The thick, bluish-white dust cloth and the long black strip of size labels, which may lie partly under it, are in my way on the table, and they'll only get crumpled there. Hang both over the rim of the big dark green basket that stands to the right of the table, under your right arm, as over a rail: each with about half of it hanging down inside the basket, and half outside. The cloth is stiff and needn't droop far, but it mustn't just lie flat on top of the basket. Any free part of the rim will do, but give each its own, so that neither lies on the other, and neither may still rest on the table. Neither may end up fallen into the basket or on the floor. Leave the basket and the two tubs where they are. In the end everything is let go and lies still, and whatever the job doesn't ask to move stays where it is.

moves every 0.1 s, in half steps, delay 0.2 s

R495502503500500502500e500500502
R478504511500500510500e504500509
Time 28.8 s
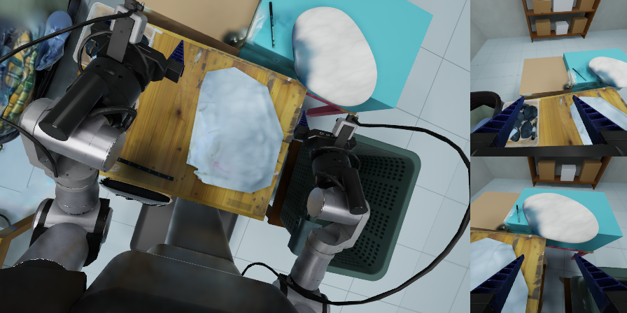C600 R590685256516562577598501480103e559645142 L484647298537555575589501455103e439647200

R453508520498498519500e510502520
R430510528495498526500e514502530
R411512532492498532500e518502539
R396512531487496537500e520500547
R387512525482496540500e521498553
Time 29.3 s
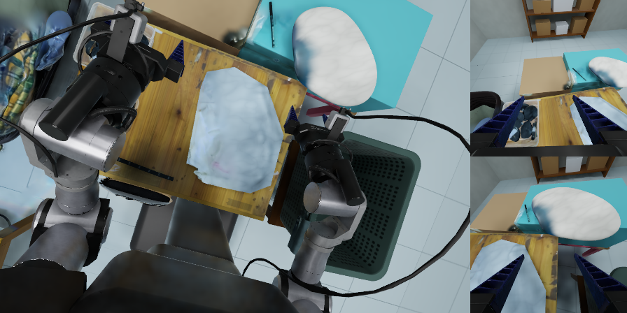C600 R578687260505566575596516479103e561646147 L484647298537555575589501455103e439647200

R381510518477498539500e524496556
R381510506473498536500e524492558
R384512491468498533500e523490563
R396512478462500526500e523486565
R412512467457504519500e522482567
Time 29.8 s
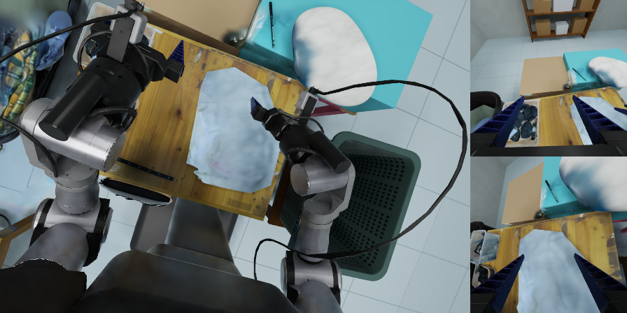C600 R548690264478577560585545473103e567645161 L484647298537555575589501455103e439647200

R427512460456504513500e519478565
R445512452456506507500e519476562
R465510450457510499500e518474558
R482508451460510492500e515472554
R497506456465510489500e512472549
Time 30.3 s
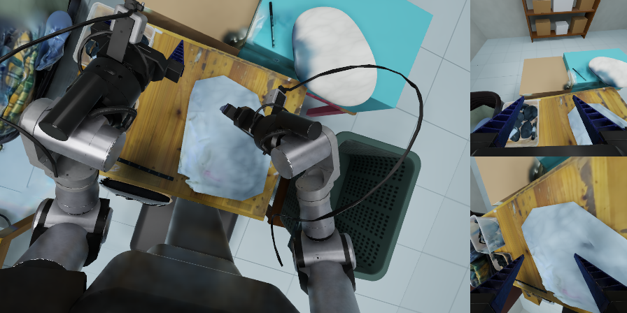C600 R527693253469591528575542449103e572640177 L484647298537555575589501455103e439647200

R508504460469512486500e512474540
R513500465473512485500e509476537
R515498474479510486500e508480529
R515498483485508489500e506486519
R512500489493504493500e504492509
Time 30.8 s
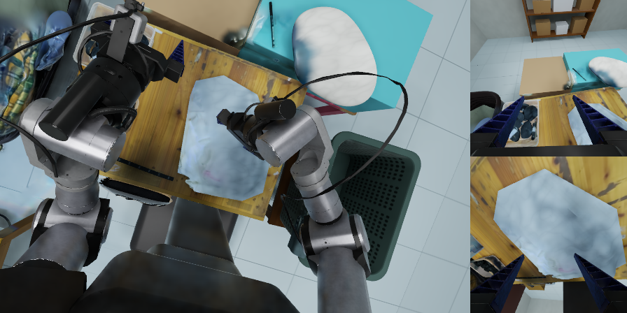C600 R527694242479598504572519433103e574634187 L484647298537555575589501455103e439647200

R507500496e504498501
hold
hold
hold
hold
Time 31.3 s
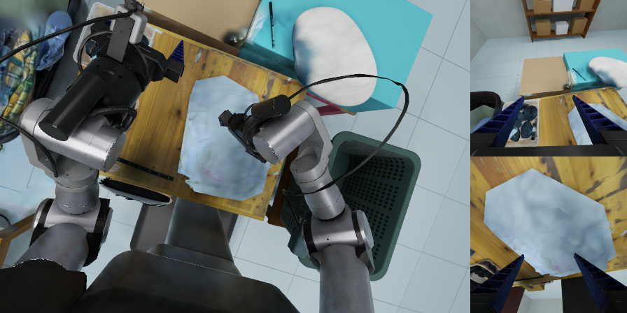C600 R529694240484599498570510430103e575632190 L484647298537555575589501455103e439647200

R497502496500500500460
R493504493500500500460
R490506492500500500460
R493504495500498500464e524482509
R491502496500498500476e531476514
R499504496502498498491
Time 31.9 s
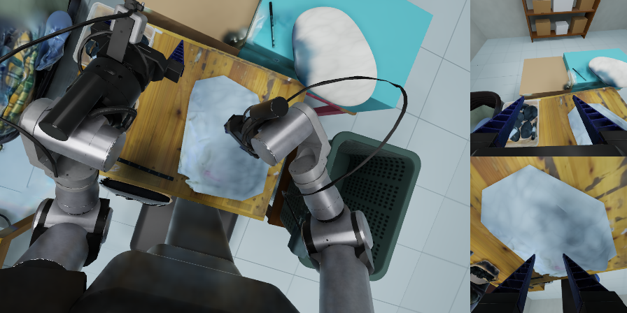C600 R527694239484599498570510429050e575632190 L484647298537555575589501455103e439647200

R490504492
R493502495
R493504495e515488505
R490504492e518486507
R494504493
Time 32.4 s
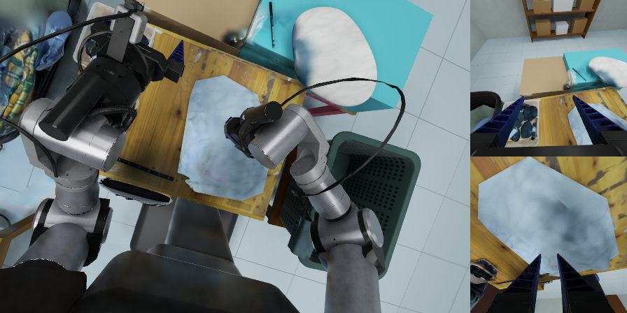C600 R526695237484599497570510430034e578629191 L484647298537555575589501455103e439647200

R493502495
R493502495
R491504494502498502500
R488506492e507492505
R493504495e508488509
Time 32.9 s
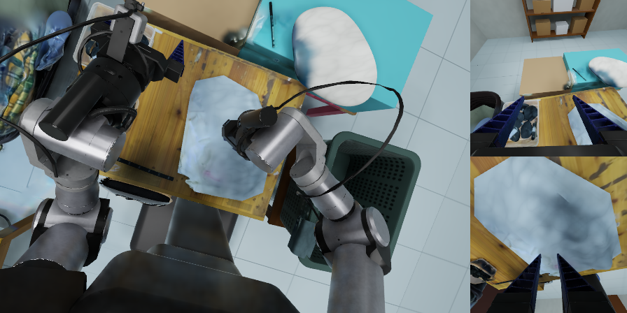C600 R525696236484599498571510430034e580628192 L484647298537555575589501455103e439647200

R495502497
R491506496
R491508494500498500500
R493506495
R495508497
